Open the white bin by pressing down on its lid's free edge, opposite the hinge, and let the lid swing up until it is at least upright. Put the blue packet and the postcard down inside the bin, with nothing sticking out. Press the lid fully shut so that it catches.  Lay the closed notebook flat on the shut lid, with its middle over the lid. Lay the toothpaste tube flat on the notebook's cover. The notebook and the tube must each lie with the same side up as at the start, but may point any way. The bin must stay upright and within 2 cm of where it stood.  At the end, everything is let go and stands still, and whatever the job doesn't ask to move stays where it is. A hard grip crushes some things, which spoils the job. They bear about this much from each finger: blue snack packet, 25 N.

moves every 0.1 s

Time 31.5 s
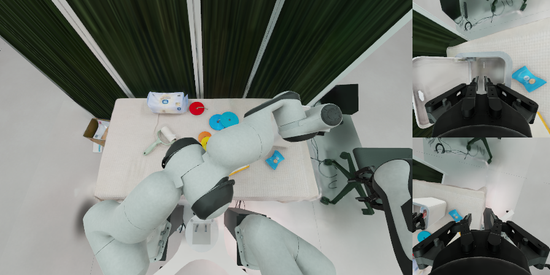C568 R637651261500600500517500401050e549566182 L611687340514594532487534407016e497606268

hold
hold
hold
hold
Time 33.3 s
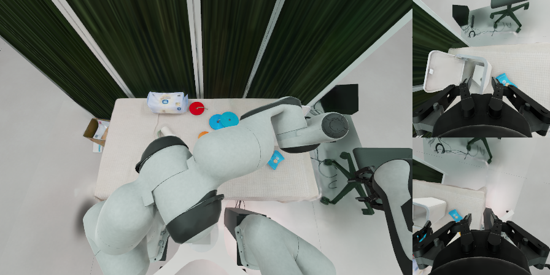C568 R637651261500600500517500401050e549566182 L609674321528591529511528404056e488586260

L483526447489481476533
L481535455488481477525
L480546465489480482516
L478552472490479487508
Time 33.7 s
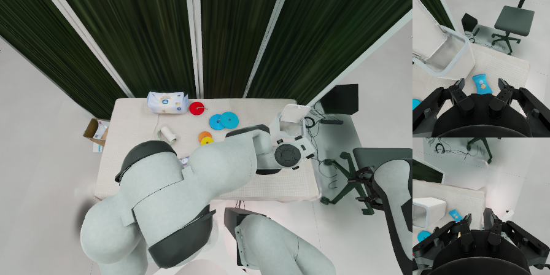C568 R637651261500600500517500401050e549566182 L600690303546585525544503410085e485580252

L481551484495478495500
L486549491499479499500
L493535498501486501500
L499522499501493500500
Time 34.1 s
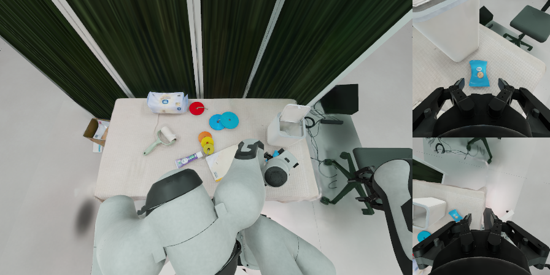C568 R637651261500600500517500401050e549566182 L595708298541585533564499423085e496585240

L499507505501497500500
L500500505
L503499498
hold
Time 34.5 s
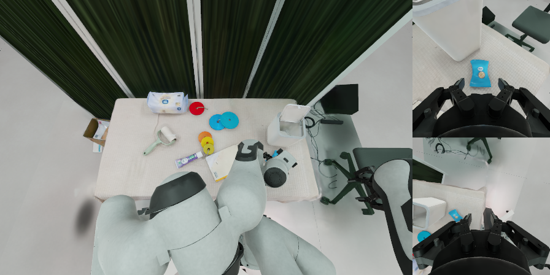C568 R637651261500600500517500401050e549566182 L594709299540585534565500424085e497587239

hold
hold
hold
hold
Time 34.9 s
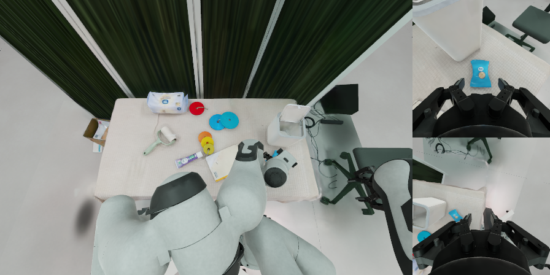C568 R637651261500600500517500401050e549566182 L594709299540585535565500424085e497586239

hold
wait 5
L496493501499500501500
L492486501498500501500
L472477504493501503500
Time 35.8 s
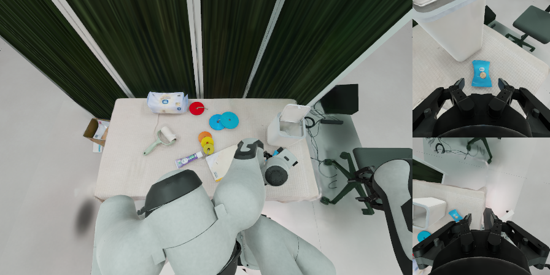C568 R637651261500600500517500401050e549566182 L592706300539586533566499425085e493583241

L454474505490503505500
L438475508489504507500
L436477508489503507500
L438481502490503507500
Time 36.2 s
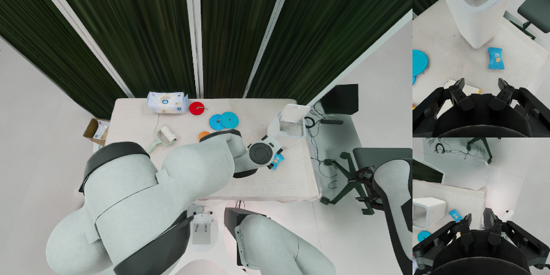C568 R637651261500600500517500401050e549566182 L568697304531593519564495423085e472570250

L438479504491504505500
L436479505493503505500
L435480504494502506500
R500508505498502497535 L437479505496502506500
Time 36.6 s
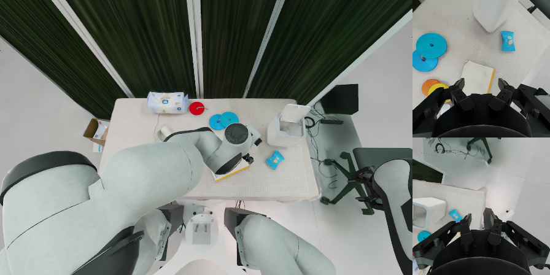C568 R637651261501600500516500401051e549565183 L542688306523597509562493422085e455561242

R499515509495505495535 L437478505497502505500
R495534519491507485532 L436479506498501505500
R492545525488507477523 L436480505499501506500
R483554531491500470514 L437479505500500506500
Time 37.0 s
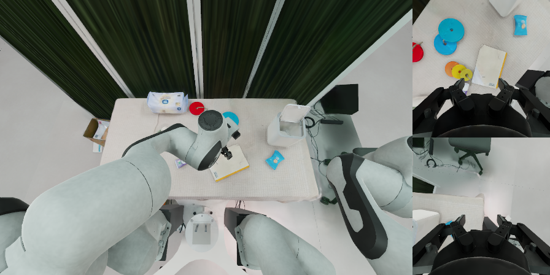C568 R634666269524596487507484401083e549562192 L516680309515599506562495422085e445557227

R478554532494493470500 L436479505500500505500
R475547534499488475500 L435479504501500505500
R472545535501487480500 L435479505501500505500
R472538537504486485500 L436478504501499506500
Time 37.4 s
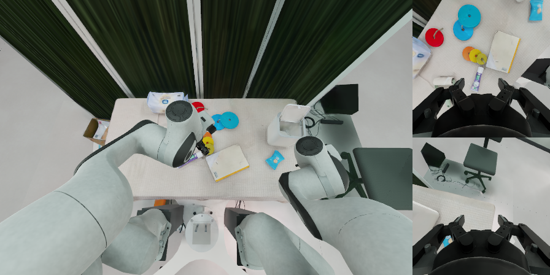C568 R622685283555583493518479404085e550558208 L490671311508599507563500423085e437558211

R472535535505485487500 L435478503501499505500
R470531532507484490500 L435478502501499505500
R469529533509484492500 L436478500500499504500
R466529528511483494500 L436478500498499504500
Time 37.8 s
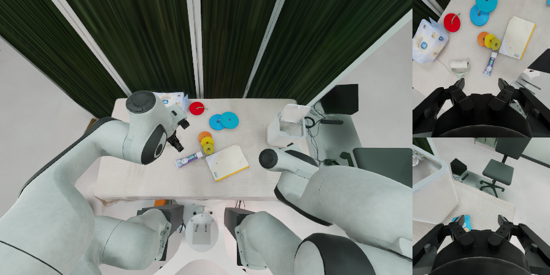C568 R608699296565575515539485409085e557557225 L464662312502600507565504424085e434561198

R466527525512481494500 L437476500497499503500
R468522513514480494500 L441477499496500502500
R470518504516481495500 L446478498495500501500
R482511494512486496500 L463485498496500501500
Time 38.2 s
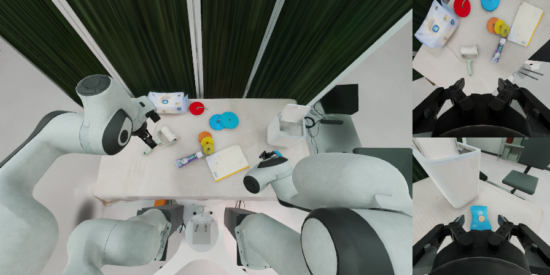C568 R595708300561565545561497421085e562558235 L441653312500600502566501425085e433562194

R489507492508491498500 L475490499497501500500
R499502497503497499500 L492498499
L496500499
R500499502
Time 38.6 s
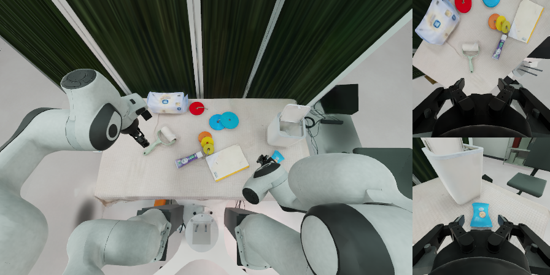C568 R593709299559562551565500424085e562559237 L437651311501600499566499425085e433562194

hold
hold
hold
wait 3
R502507502
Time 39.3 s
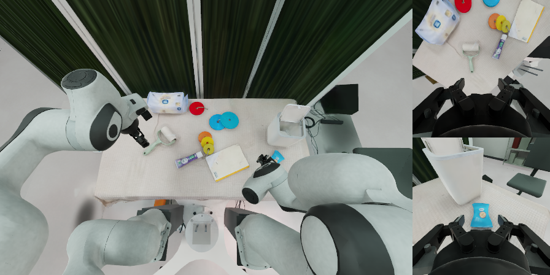C568 R593709299560562551565500424085e563559238 L436651311500600500566499424085e433562194

R504514504
R505523506
R507526506
R506521505
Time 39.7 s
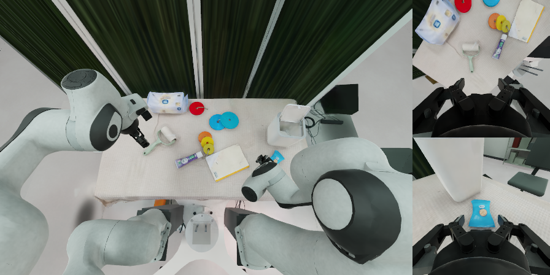C568 R595717301560562551565499424085e571563249 L436651311500600500566499424085e433562194

R504514503
R502505502501500500479
R501502501501500500479
R500501500500500501482
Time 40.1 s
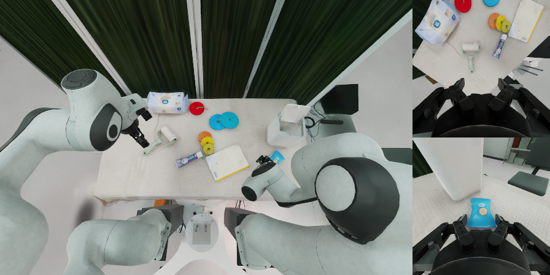C568 R596719301560561551565500424068e575566253 L436651311500600500566499424085e433562194

R500501500500500501492
hold
hold
hold
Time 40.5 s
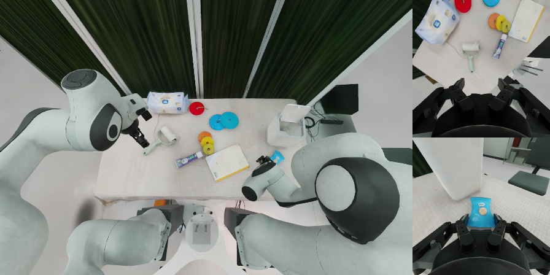C568 R596720301560561551565500424064e575566252 L436651311500600500566499424085e433562194

hold
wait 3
R500495500
R500489500
R500478500
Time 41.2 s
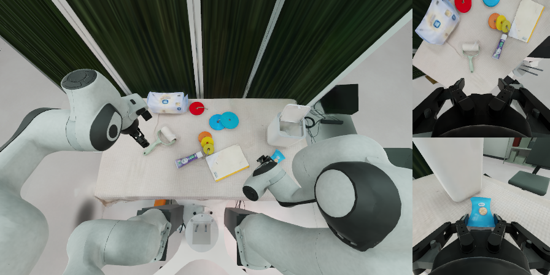C568 R596717302559562551565501424064e572564249 L436651311500600500566499424085e433562194

R499472499
R498476499
R499483498
R500494498
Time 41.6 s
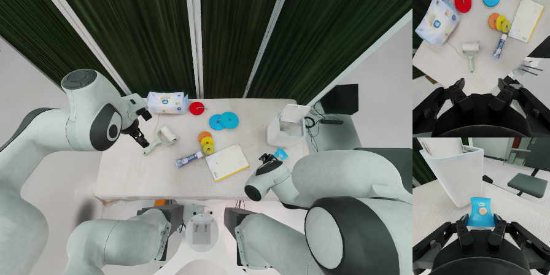C568 R596709301559562552565501424064e564559238 L436651311500600500566499424085e433562194

R500498499
hold
hold
R501495499497501499500
R502491498495502498500
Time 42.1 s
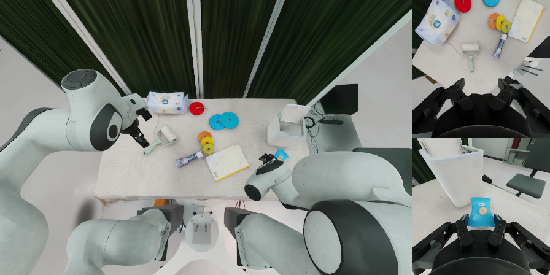C568 R596708301561562549565498424064e562559236 L436651311500600500566499424085e433562194

R503483498490504497500
R505480496485505496500
R505478496483506496500
R506477496483505496500
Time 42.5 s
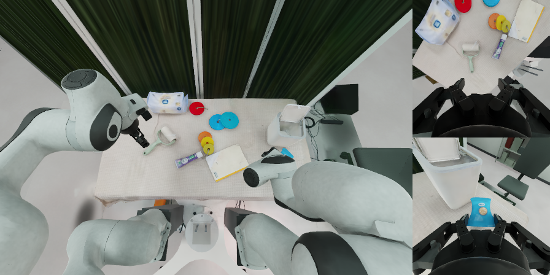C568 R599700300567567532559478422064e555557226 L436651311500600500566499424085e433562194

R505476495483505497500
R503473497484504498500
R501469499484503499500
R502468498484502500500
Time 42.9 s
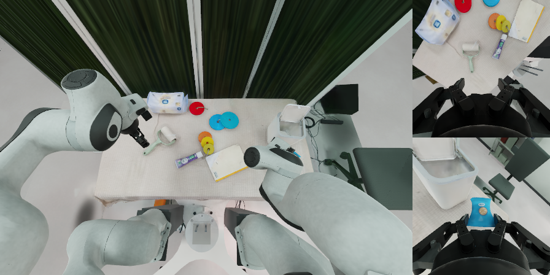C568 R600689298570570512554459427064e548558215 L436651311500600500566499424085e433562194

R503462501484501503500
R504457505484499504500
R504453511485496509500
R503453515486494512500
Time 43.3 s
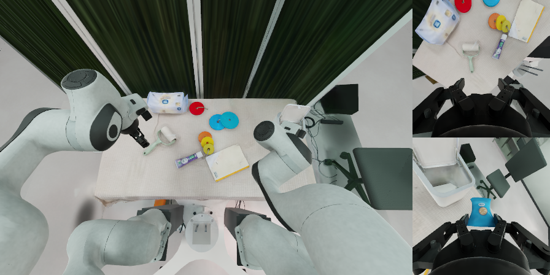C568 R602671302564577499561448440064e547559205 L436651311500600500566499424085e433562194

R505457523487490518500
R505460528488488520500
R506470537491486525500
R508477540491484527500
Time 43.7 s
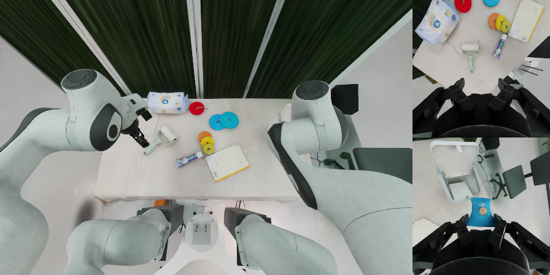C568 R605656314539592496584463461064e555558208 L436651311500600500566499424085e433562194

R510489545492483529500
R511496547492484530500
R508505541493488525500
R507508533494491520500
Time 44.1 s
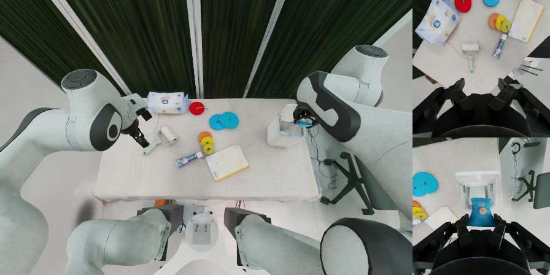C568 R610657331503599489598495482064e566558229 L436651311500600500566499424085e433562194

R502519517497495509500
R499528506500498503500
R498538499
R498541499
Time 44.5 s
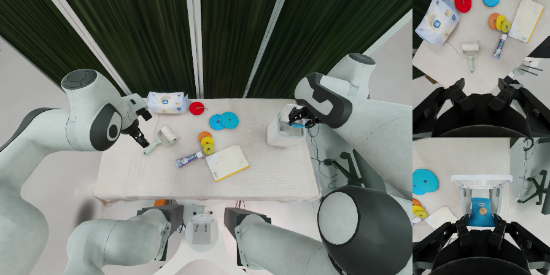C568 R610669333498599488599500486064e569560238 L436651311500600500566499424085e433562194

R501537502
R500534502
R499527501
R499524501
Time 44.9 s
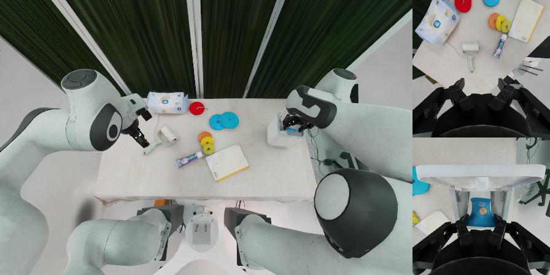C568 R610683333499599488599500486064e571562245 L436651311500600500566499424085e433562194

R499519501
R499516501
R499508501500500500508
R499502501500500500508
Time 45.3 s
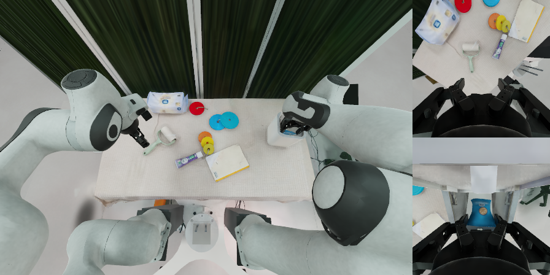C568 R610688333499599488599500486069e572563248 L436651311500600500566499424085e433562194

R500498502500500500506
R499498501
hold
hold
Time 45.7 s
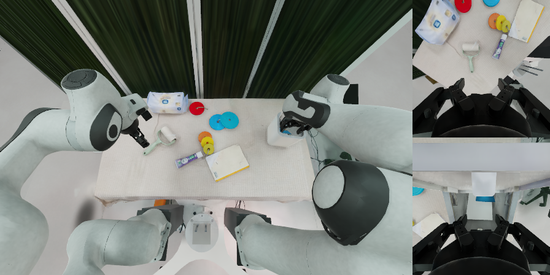C568 R610688334499599487599500486072e572563248 L436651311500600500566499424085e433562194

hold
hold
hold
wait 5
R500493501
